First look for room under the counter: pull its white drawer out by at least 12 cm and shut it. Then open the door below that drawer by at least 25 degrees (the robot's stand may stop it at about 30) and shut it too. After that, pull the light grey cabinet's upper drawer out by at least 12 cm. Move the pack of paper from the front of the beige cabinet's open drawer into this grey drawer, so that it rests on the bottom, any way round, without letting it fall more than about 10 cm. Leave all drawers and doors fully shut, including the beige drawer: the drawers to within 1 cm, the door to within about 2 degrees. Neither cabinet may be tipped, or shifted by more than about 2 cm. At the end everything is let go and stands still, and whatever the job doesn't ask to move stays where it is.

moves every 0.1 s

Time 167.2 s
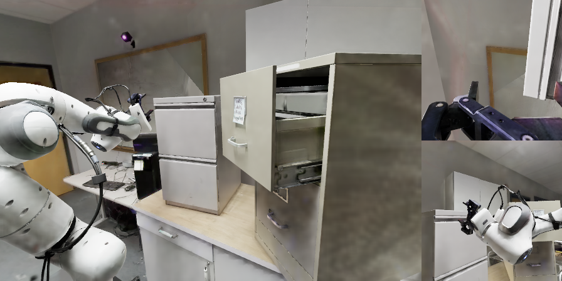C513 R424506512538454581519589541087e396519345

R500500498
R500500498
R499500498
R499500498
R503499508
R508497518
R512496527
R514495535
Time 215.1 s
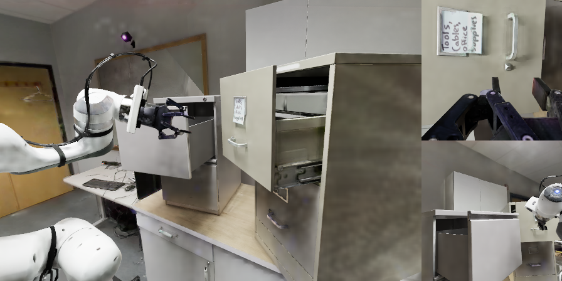C513 R486526415596529503472595488044e372547312

R561524471491513522500
R557522477493510517500
R538510488496507511500
R520500496498504506500
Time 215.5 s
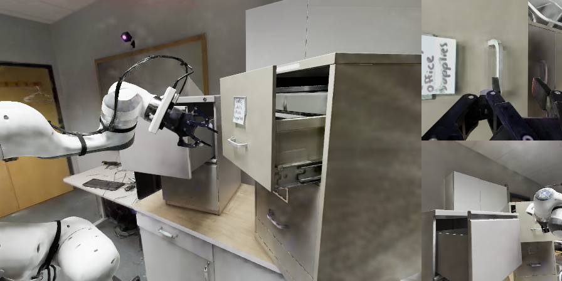C513 R504537406588547489452586484044e378537320

R507490501
R501487501
R499487500
R498488500
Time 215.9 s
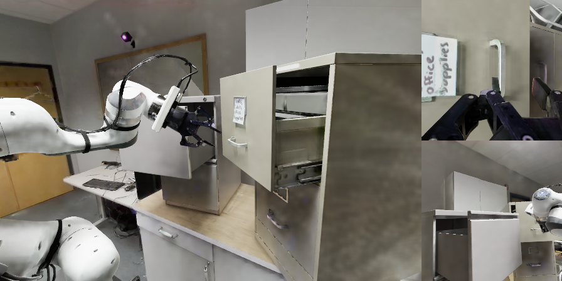C513 R506537406587548488450585484044e379535322

R499490500
R499494500
R500497501
hold
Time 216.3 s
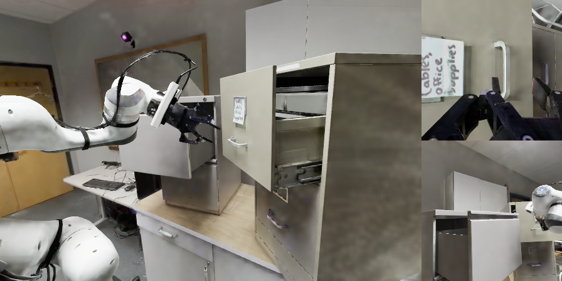C513 R506534406587549488450585485044e378534323

hold
hold
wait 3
R513506497500501501500
R526513494499502502500
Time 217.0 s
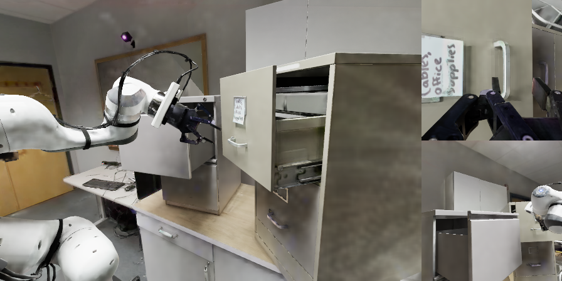C513 R507535406586549487449585485044e379534324

R534517493499502502500
R538517496
R537513499
R534511501499499497500
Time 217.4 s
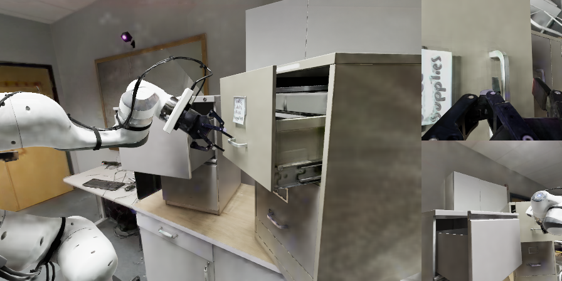C513 R515541403583552483445582485044e381530327

R524506502500498497500
R516502504501498497500
R509498505502498496500
R507496505502498496500
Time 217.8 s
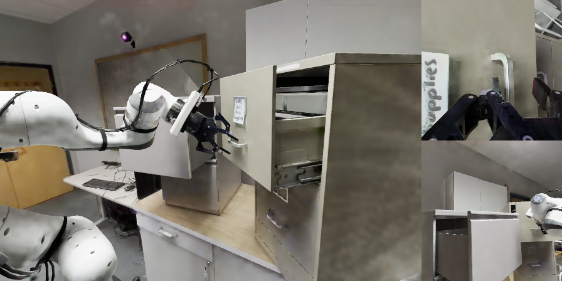C513 R519543402583553483445582484044e383529329

R506496504502498496460
R506497504502498496460
R505499503502499497460
R503502502501499498468
